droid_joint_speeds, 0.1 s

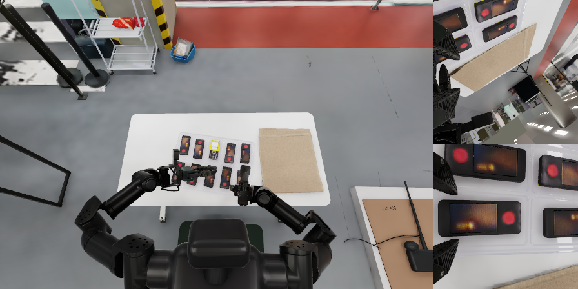R joints -21 -38 49 -115 -105 31 -83, 364 -117 19, 35 -3 -94, -9 -100 0, 64. L joints -37 59 -59 -103 98 26 -23, 414 30 168, 24 -94 -26, -51 -34 79, 42. Camera 66 -10 1243, 42 3 -91, 3 -100 -2

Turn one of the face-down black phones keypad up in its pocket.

[-0.04, -0.01, 0.02, 0.03, -0.10, -0.01, 0.00, 0.38, 0.00, 0.00, 0.00, 0.00, 0.00, 0.00, 0.00, 0.55]
